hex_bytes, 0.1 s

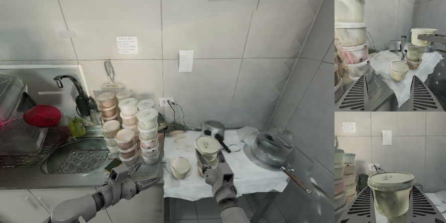R 194 507 484, -4 0 100, 100 0 4, 100. L -97 577 421, 58 37 72, 78 0 -63, 119. Base. Camera 749, -1 50 87, 100 1 0

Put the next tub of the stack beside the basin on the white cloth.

7EC7B981C8008008004BA800800800800800800000800800800
